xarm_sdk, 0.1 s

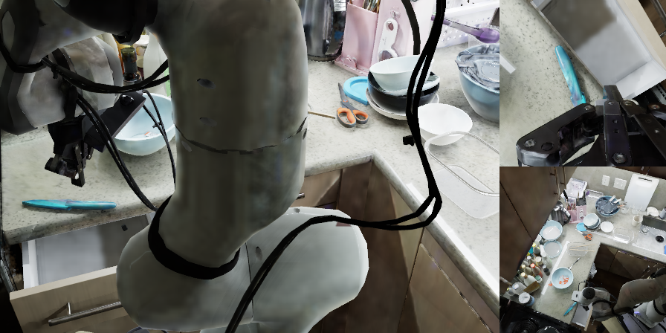R 326 362 123, 5 10 -99, -99 17 -3, 0. Camera -387 -75 784, 76 14 -63, 18 -98 0
arm.set_servo_cartesian([326.5, 361.7, 123.0, -178.0, 6.3, -99.4])
arm.set_gripper_position(0)

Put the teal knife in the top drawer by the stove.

arm.set_servo_cartesian([330.8, 360.7, 120.0, -178.1, 7.3, -97.6])
arm.set_gripper_position(369)
